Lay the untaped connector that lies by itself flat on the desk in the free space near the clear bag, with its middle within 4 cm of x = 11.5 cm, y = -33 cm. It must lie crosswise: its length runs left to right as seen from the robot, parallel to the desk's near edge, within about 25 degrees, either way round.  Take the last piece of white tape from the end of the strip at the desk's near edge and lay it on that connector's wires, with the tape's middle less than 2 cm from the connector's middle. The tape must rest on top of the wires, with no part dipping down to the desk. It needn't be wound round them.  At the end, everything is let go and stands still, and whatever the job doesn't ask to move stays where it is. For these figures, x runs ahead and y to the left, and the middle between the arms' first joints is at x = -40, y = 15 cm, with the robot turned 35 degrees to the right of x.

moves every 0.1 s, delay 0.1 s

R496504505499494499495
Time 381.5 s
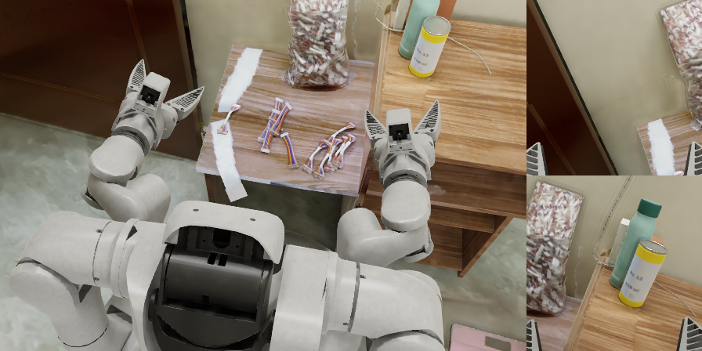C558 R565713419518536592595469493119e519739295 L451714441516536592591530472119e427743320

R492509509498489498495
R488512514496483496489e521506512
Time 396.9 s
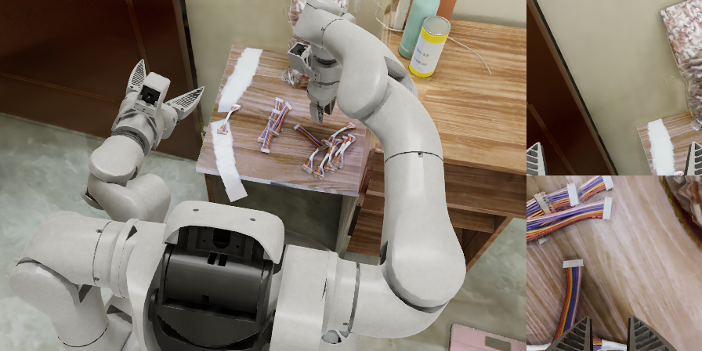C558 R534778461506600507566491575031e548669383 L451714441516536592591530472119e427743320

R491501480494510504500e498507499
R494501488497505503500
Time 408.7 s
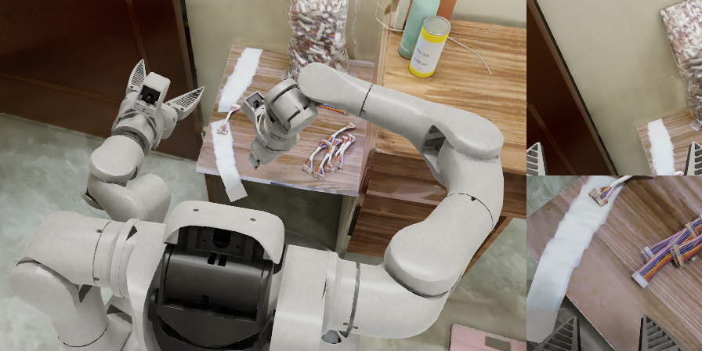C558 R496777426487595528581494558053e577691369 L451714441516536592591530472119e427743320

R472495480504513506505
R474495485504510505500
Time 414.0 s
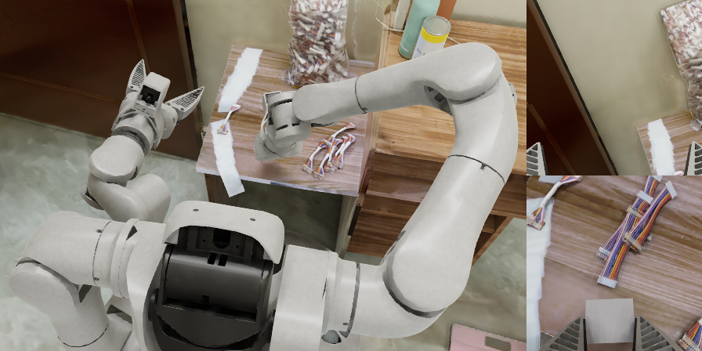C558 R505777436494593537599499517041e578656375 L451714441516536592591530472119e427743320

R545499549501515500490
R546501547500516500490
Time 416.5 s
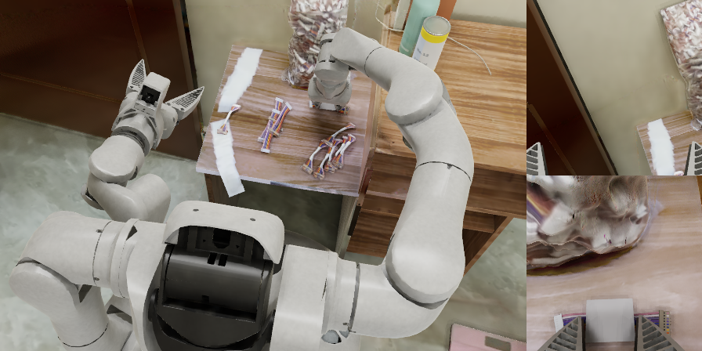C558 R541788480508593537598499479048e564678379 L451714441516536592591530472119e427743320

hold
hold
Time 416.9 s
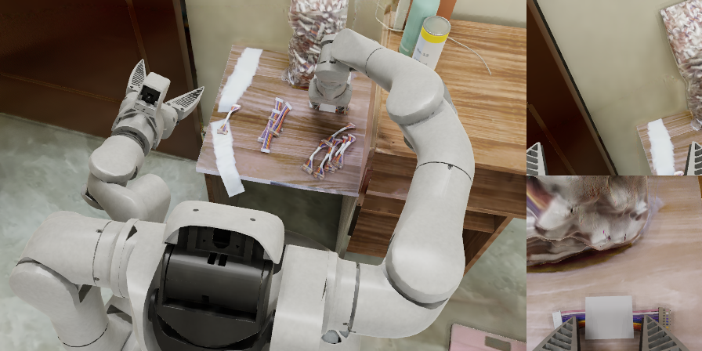C558 R541789480508593536598499479053e564678379 L451714441516536592591530472119e427743320

R500500501
hold
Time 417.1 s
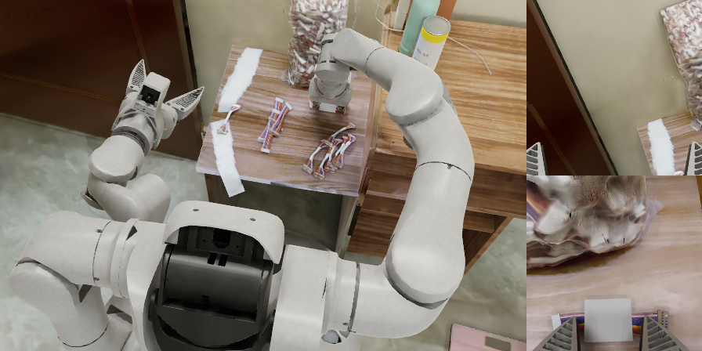C558 R541789480508593537598499479053e564678379 L451714441516536592591530472119e427743320

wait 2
R500492499
R499483497
R498470494500500500514
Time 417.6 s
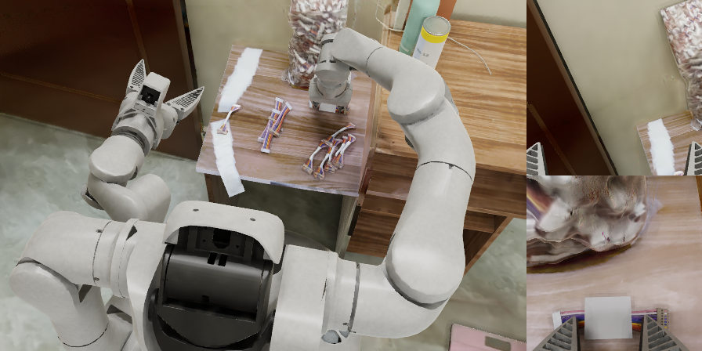C558 R541787480509593536598499479053e565677379 L451714441516536592591530472119e427743320

R496462490500500500514
R496462487501500500516
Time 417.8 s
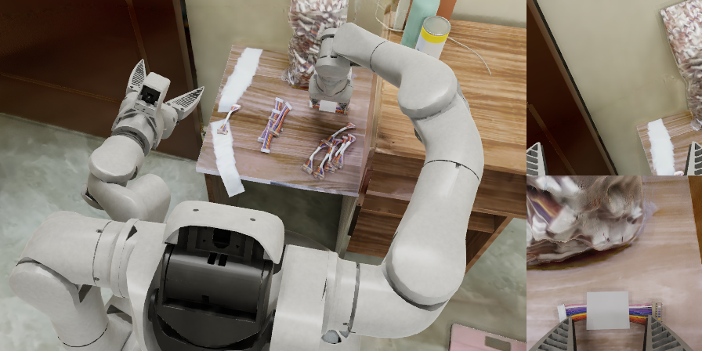C558 R541782477509593536598499479062e569672378 L451714441516536592591530472119e427743320

R495465484501500500511e524479491
R495473486501501501509e519485492
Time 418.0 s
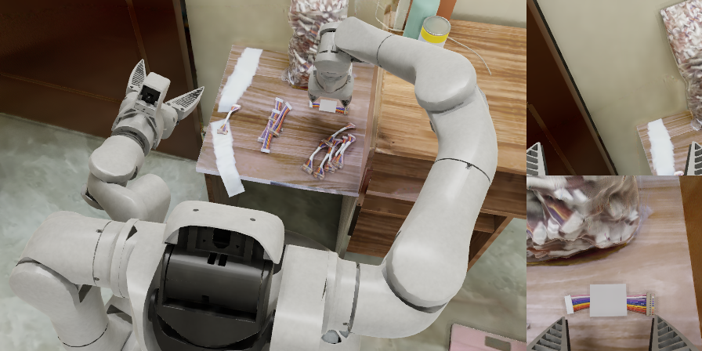C558 R539775474509593536598498479072e573667377 L451714441516536592591530472119e427743320

R499483488500501501505
R499490494
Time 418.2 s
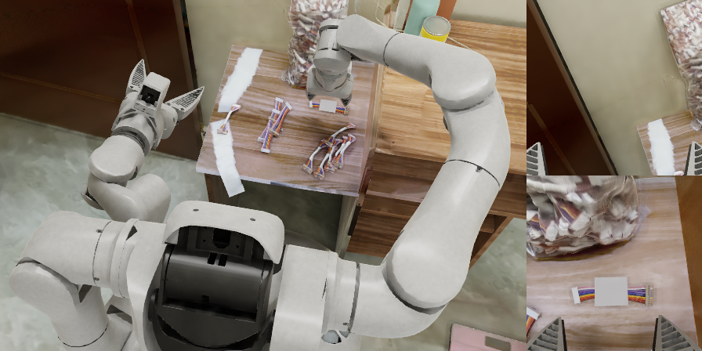C558 R538770471509593536598499479078e577664376 L451714441516536592591530472119e427743320

R500495499
hold
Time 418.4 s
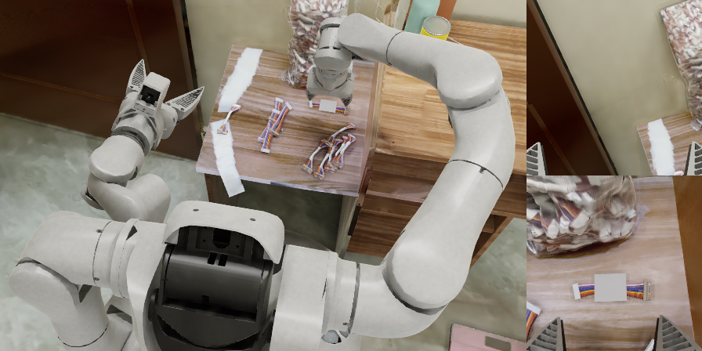C558 R538769470508593536598499479078e578663375 L451714441516536592591530472119e427743320

hold
hold
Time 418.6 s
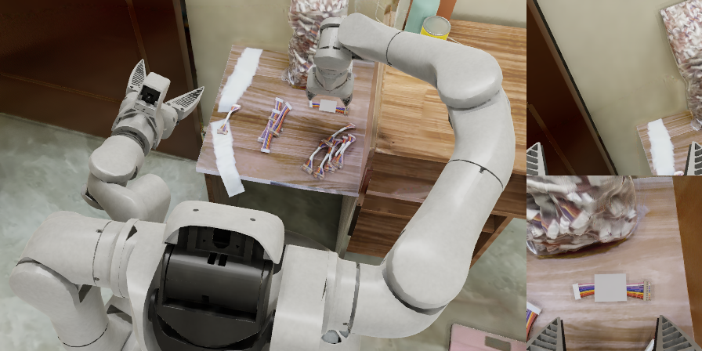C558 R538769470508593536598499479078e578663375 L451714441516536592591530472119e427743320

hold
hold
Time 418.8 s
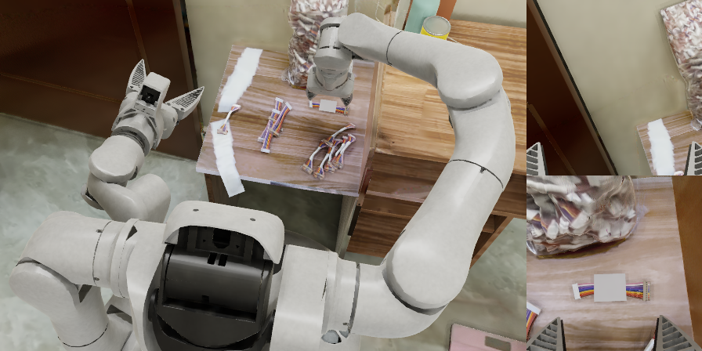C558 R539769470509593536598499479078e578663375 L451714441516536592591530472119e427743320

hold
hold
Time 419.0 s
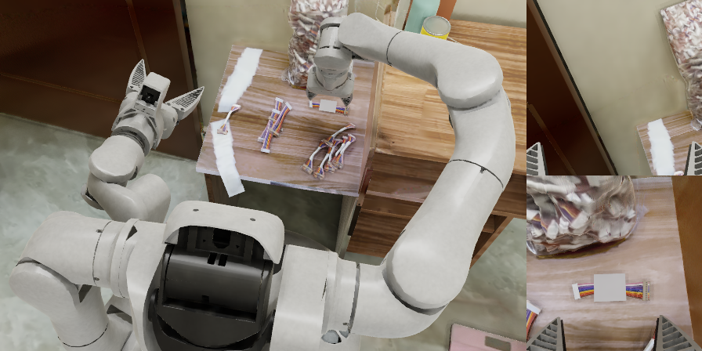C558 R539769470509593536598499479078e578663375 L451714441516536592591530472119e427743320

hold
hold
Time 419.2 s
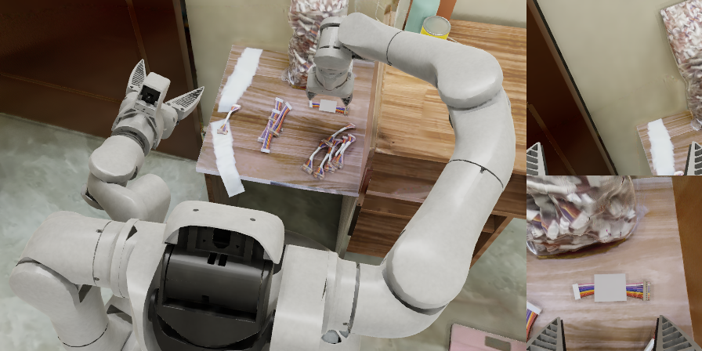C558 R538769470509593536598499479078e578663375 L451714441516536592591530472119e427743320

hold
hold
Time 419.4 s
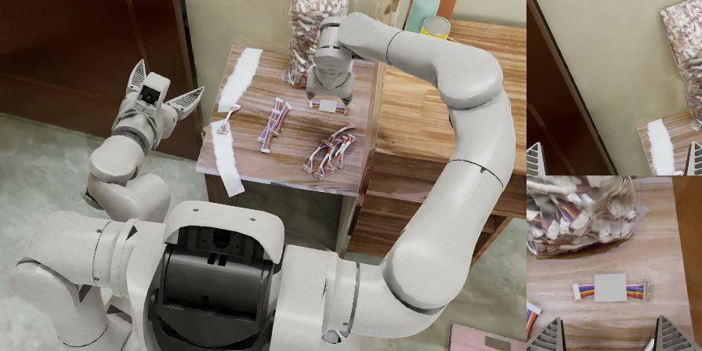C558 R538769470509593536598499479078e578663375 L451714441516536592591530472119e427743320

hold
hold
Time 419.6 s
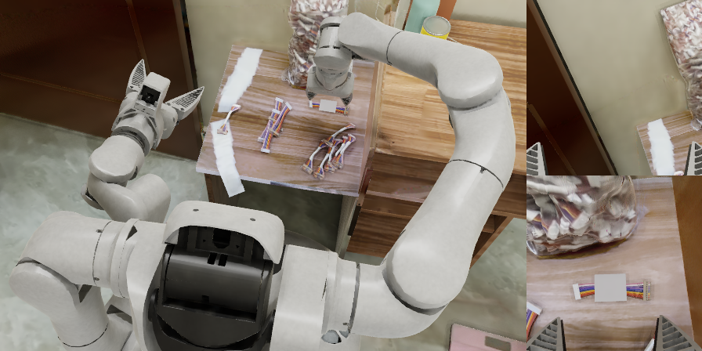C558 R538769470508593536598499479078e578663375 L451714441516536592591530472119e427743320

done
